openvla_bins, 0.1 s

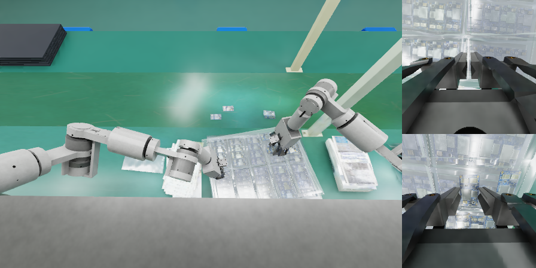R 335 67 878, 2 45 89, -19 -87 44, 33. L 88 161 825, 35 37 86, 18 88 -45, 6. Base. Camera 898, -1 -46 -89

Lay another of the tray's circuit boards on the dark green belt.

128 124 122 128 128 128 92 128 128 128 128 128 128 0 128 128 128
